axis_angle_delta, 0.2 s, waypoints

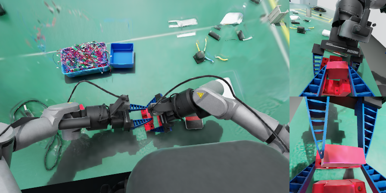R 302 -15 39, -9 68 -72, 99 13 0, 90. L 308 -1 104, 5 -97 -24, -94 -13 31, 45. Camera 141 25 873, 30 -3 -95, -10 -99 0

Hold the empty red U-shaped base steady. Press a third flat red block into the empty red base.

right position: 0.0 0.0 0.0; gripper: 4.9
left position: 0.2 0.0 0.0; rotation: -0.24 -0.53 0.81 0.3; gripper: 0.0
